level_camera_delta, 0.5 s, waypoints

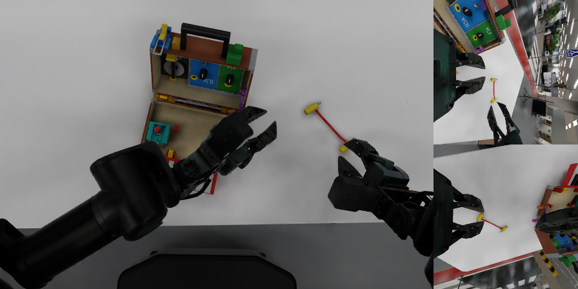R 296 799 123, -16 80 58, 25 -53 81, 29. L 119 754 185, 66 52 54, 64 -1 -77, 25. Camera 843, 2 98 17, 100 -2 0

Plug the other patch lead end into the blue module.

R495504495520540519501 L573556519505512497501
